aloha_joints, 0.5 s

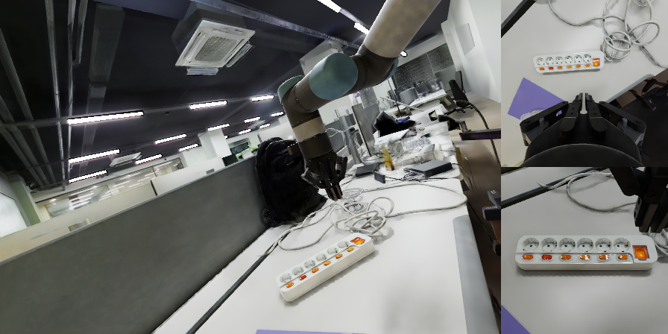R joints -207 -95 123 -116 -90 10, 422 -64 238, -2 0 -100, -60 -80 1, 7. Camera 181 413 407, 72 -69 -5, -66 -65 -38
[-3.608, -1.665, 2.139, -2.031, -1.575, 0.175, 0.09]

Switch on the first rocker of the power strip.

[-3.632, -1.324, 2.202, -2.448, -1.573, 0.083, 0.00]
